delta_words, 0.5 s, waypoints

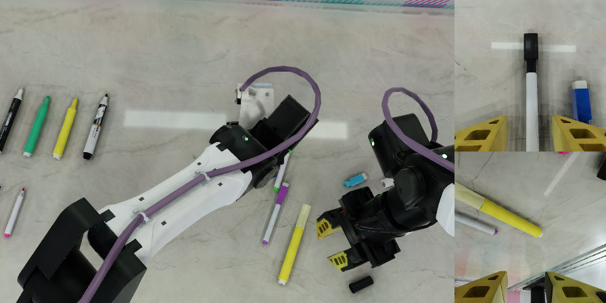R 154 658 97, -47 86 -20, 38 -1 -92, 27. L 42 732 308, -2 81 59, 100 3 0, 32. Camera 755, 0 94 35, 100 0 0

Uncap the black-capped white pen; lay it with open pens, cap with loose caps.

R right 0 tipaway 0 close 1 L right 1 down 11 away 1 tipaway 1 tipright 1 open 1
